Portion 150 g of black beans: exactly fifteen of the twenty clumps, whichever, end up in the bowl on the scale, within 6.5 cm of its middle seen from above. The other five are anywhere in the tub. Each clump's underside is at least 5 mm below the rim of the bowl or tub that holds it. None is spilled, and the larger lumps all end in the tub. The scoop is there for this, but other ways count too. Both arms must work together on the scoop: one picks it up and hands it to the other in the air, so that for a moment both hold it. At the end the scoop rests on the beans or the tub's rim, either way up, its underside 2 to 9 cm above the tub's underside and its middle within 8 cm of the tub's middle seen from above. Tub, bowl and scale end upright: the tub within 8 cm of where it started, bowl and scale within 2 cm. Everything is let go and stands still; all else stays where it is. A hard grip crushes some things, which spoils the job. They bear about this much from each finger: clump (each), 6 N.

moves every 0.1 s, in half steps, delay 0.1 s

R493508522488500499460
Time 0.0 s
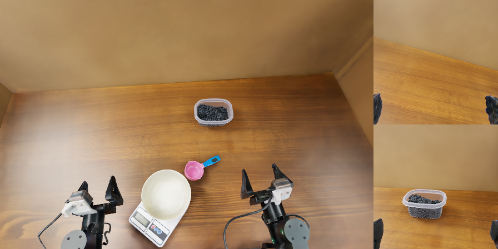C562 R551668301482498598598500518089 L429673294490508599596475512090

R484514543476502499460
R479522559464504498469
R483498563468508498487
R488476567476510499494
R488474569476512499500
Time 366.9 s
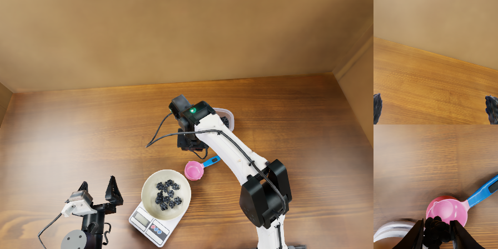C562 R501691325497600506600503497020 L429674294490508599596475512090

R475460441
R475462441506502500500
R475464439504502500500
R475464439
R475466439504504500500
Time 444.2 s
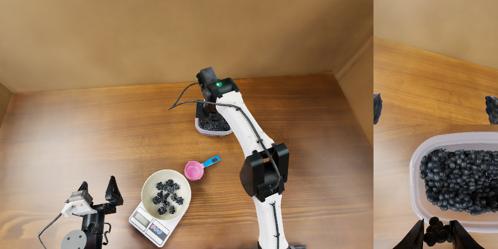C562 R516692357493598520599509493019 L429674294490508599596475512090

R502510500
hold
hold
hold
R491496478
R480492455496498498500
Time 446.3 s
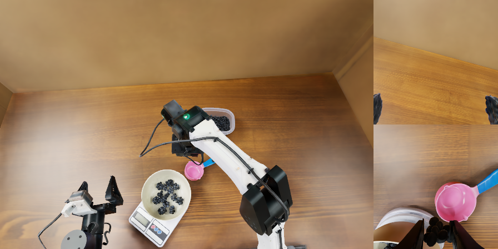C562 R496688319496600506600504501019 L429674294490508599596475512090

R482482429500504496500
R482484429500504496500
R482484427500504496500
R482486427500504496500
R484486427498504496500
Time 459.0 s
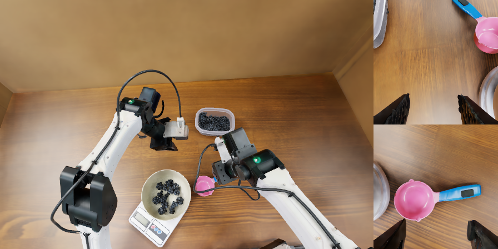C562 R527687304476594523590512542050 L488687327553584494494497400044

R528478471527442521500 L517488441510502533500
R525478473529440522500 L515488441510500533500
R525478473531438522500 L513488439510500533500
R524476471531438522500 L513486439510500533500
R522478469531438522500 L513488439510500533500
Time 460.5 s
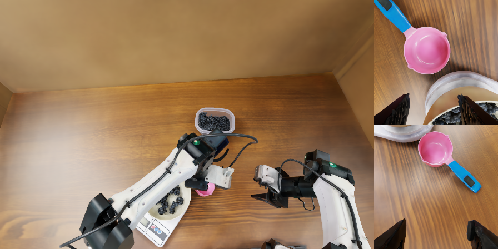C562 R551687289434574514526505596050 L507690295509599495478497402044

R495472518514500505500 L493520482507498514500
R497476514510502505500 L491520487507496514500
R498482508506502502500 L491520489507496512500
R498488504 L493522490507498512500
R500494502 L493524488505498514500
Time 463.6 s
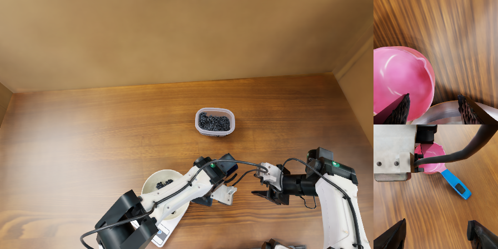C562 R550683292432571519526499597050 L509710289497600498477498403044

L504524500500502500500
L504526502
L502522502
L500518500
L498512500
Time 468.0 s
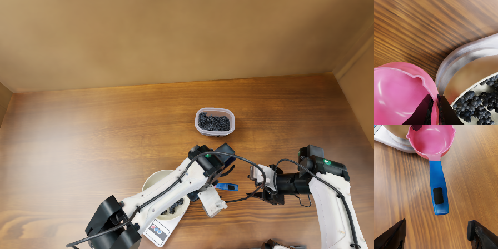C562 R545683290431571513517499598050 L504695289494600495419492443005

R496502500 L505458512509498488496
L505458512509498488496
L505464512507498490496
L502478508504498494496
L500494502
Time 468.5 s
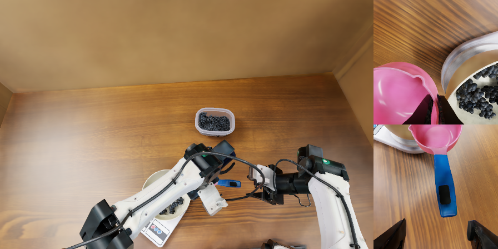C562 R545683290431571512516499599050 L505690291498600499419498442005

hold
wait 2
R490516507496490500500
R479532513492480500500
R471540514490476499500
R473536515494478498500
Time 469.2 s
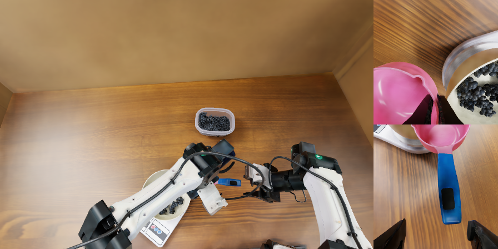C562 R542686291430571505510503599050 L505689291499600500419499442005

R479526513498484498500
R483520511500490498500
R485516511502496500500
R485512509
R486512503498502502500
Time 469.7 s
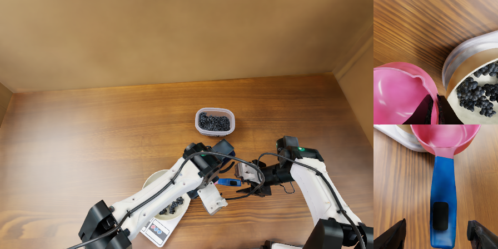C562 R538691294431572499499500600050 L505689291499600500419499442005

R484514499496504504500
R484516497496504504500
R482518491492504506500
R485514487490504505500
R489512485490504505500
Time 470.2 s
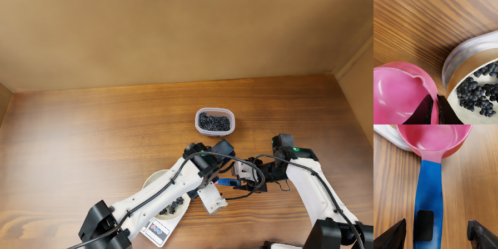C562 R536693297431573502498496600050 L505689291499600500419499442005

R491510485490504505500
R493510484490504505500
R493510484490504505500
R493510484492504506500
R495506490494502506500
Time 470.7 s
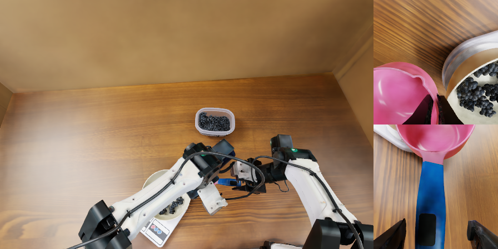C562 R535694296431572501500498600050 L505689291499600500419499442005

R496502494
hold
hold
hold
R502502500500500500460
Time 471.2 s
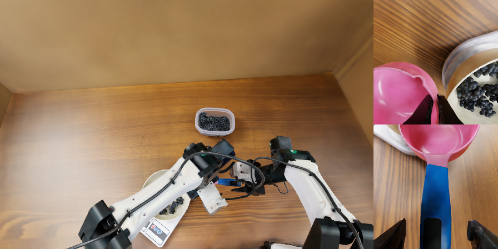C562 R534694296429571500500499600050 L505689291499600500419499442005

R502500500500500500460
R502500500500500500471
R502500502500500500478
R502500502500500500478
R502500502500500500478
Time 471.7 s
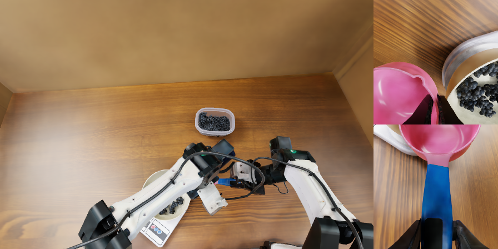C562 R534694295429571500500500600024 L505689291499600499419499442005

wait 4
L500502500500500500526
L500502500500500500526
L500502500500500500518
hold
hold
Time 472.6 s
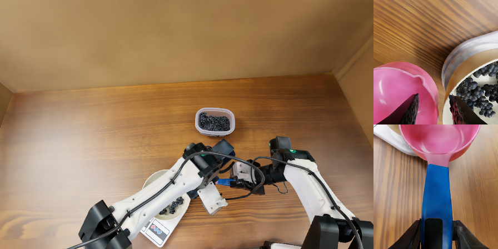C562 R534694295429570500500500600024 L505689291499600499419499442029

hold
L508490508502500496500
L515480515504500494500
L515460515506500492500
L515444515506500492500
L502438502502500496500
L488438491500500500500
R499470516500508496490 L479452483
R496444530498516492490 L477462481504500496500
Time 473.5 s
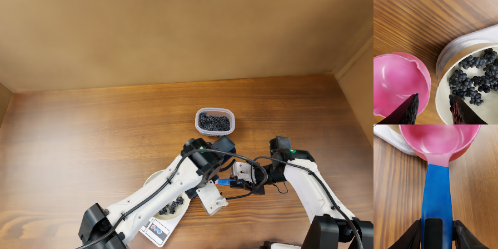C562 R534694296429571500500501600024 L503682289497600497419496442029

R496424542499524490490 L471466474504500496500
R495444528496518492490 L475474481
R499460522485524487490 L471482478
R501468518475530483490 L465486472
R502478534475538479490 L473486477
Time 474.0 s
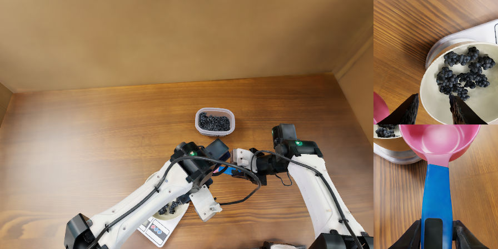C562 R535682302434575506511501599024 L498678285497600497419496442029

R502494544473544479490 L489482489504500496500
R501508550473548479490 L498488500
R499514556477550479490 L498492500
R499512560481552479490 L498492500
R497508560483552479490 L500494500
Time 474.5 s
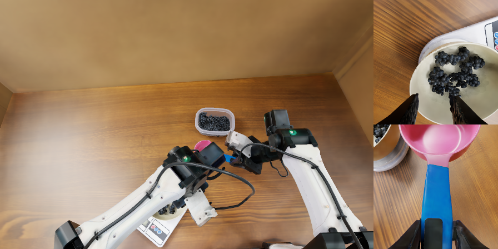C562 R534680311447584512535509593024 L495677283497600498419497442029

R497508560485554481490 L500494500
R497510562487554481490 L498494502
R497510562489554481490 L498496502
R497508564491556483490
R497508566493556484490
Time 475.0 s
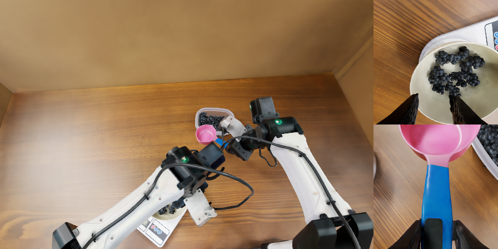C562 R533680323462591519562509578024 L495676283498600498419498442029

R495508566495556484490
R495516562495554484490
R495522554497550486490
R500522544497544488490
R500520536501536490490
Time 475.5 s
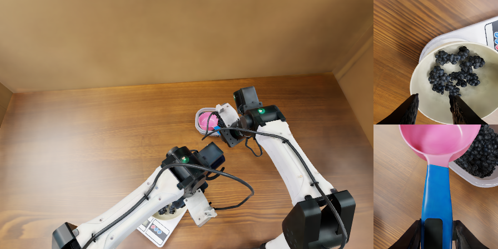C562 R531682334477594525582506557024 L495676283498600498419498442029

R498516534502530492490
R496514530504524494490
R497514528504522496490
R497514524504520496490
R495514524502518496490
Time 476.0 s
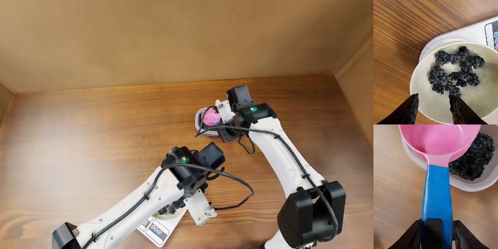C562 R530684338484594529590502543024 L495676283498600498419498442029

R493514522502516494490
R495510518502512496490
R497506514502508496490
R497504512502506496490
R497504512
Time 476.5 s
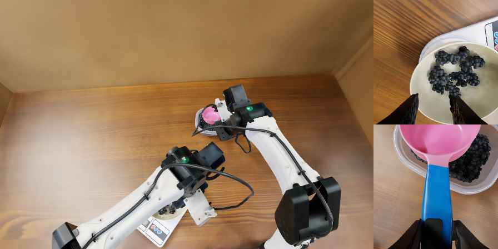C562 R530685340487595530593501537024 L495676283498600498419498442029

R497506510
R498506508
R498502506
R498500504
hold
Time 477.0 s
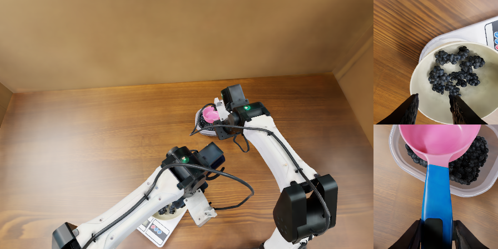C562 R530686341489595530593500536024 L495676283498600499419498442029

hold
hold
R498506500
R496512500
R496514498
R498522494
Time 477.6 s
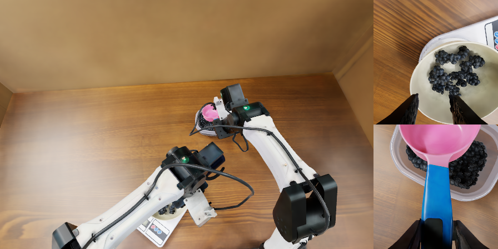C562 R529686342488594532593499536024 L495676283498600499419498442029

R499528490
R501530488
R503536482494500500490
R505542480492500498490
R507542476490500497490
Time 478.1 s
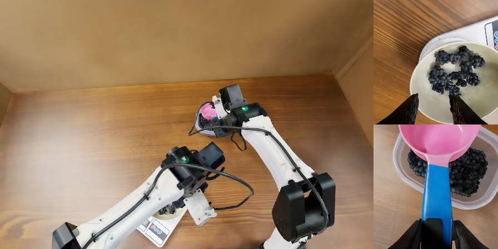C562 R528687344488593535593499536024 L495676283498600499419498442029

R505538478490500497490
R505542478490500497490
R505542478490500497490
R505544478490500497490
R505544478490500497490
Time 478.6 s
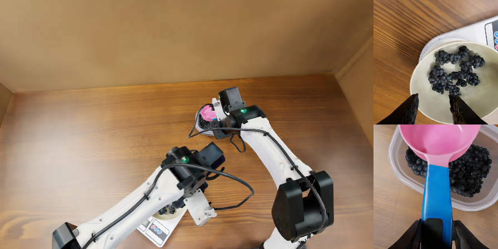C562 R528690344488593535593499536024 L495676283498600499419498442029

R507542476490498497490
R507542476490498497490
R507542476490498497490
R507542476490498497490
R507544476490498497490
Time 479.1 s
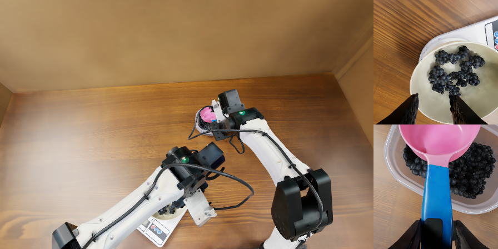C562 R528693344488593535593499536024 L495676283498600499419498442029

R505544476490498497490
R507542476490498497490
R507542476490500497490
R507544476492498498490
R507542476490498497490
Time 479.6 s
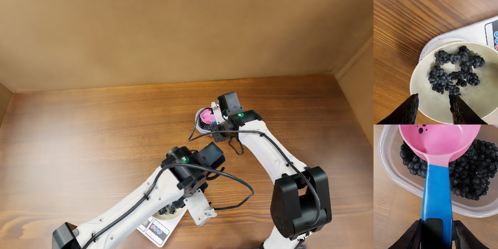C562 R528696344488593535593499536024 L495676283498600499419498442029

R507544474490498497490
R507542474490498497490
R507542474490498497490
R507538472490498497490
R507538472488498497490
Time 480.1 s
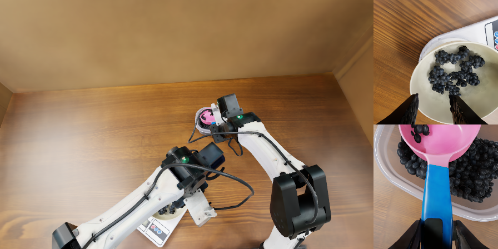C562 R528698345487593536593499536024 L495676283498600499419498442029

R500500500500500500490
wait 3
R500502498500500500522
R500502498500500500522
R500502498500500500517
hold
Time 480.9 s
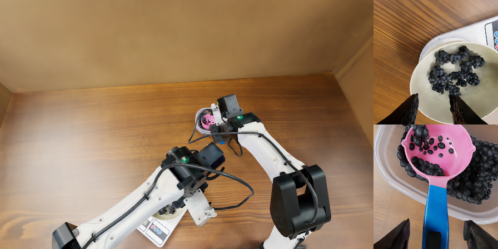C562 R528698345487592536593499536044 L495676283498600499419498442029

hold
hold
R500482498502500500500
R500462500506500502500
R502446496506500502500
R504428492508500502500
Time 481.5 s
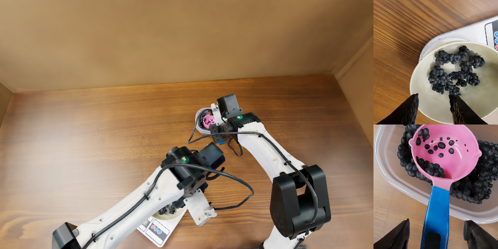C562 R528698345488593536593499536044 L495676283498600499419498442029

R505416490510500503500
R507410490512500503500
R507414490510500503500
R507418488508500502500
R509424478502500502500
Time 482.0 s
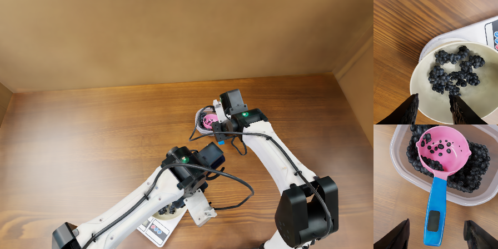C562 R529688342487592536593499536044 L495676283498600499419498442029

R514428469498500500500
R509442478
R506456492506500502500
R504468498506500502500
R504474496
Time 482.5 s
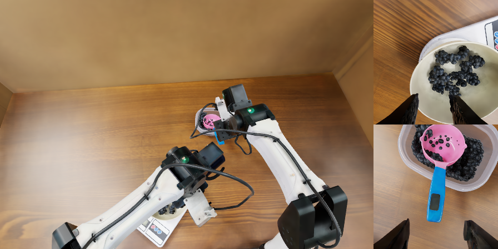C562 R530681339488593534593499536044 L495676283498600499419498442029

R504474496
R504474496
R504476498506500502500
R504482500
R502492498
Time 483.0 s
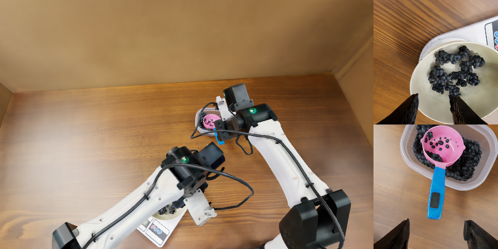C562 R530678338488593535593499536044 L495676283498600499419498442029

hold
hold
hold
hold
hold
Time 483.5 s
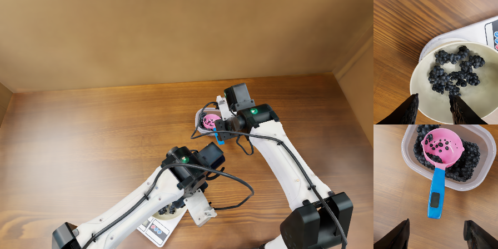C562 R530677338487592536593499536044 L495676283498600499419498442029

hold
hold
hold
hold
hold
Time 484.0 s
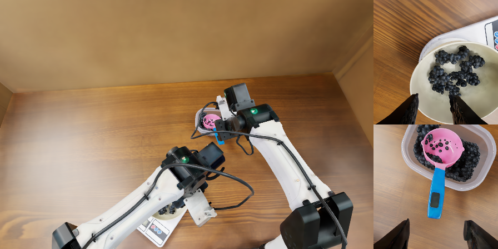C562 R530677338487592536593499536044 L495676283498600499419498442029

hold
hold
hold
hold
hold
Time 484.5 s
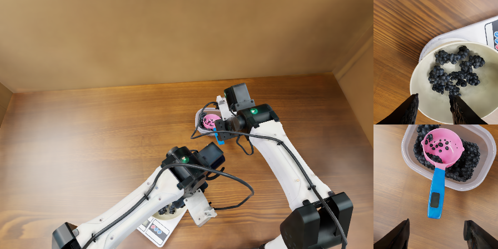C562 R530677338487592536593499536044 L495676283498600499419498442029

hold
hold
hold
hold
hold
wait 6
done
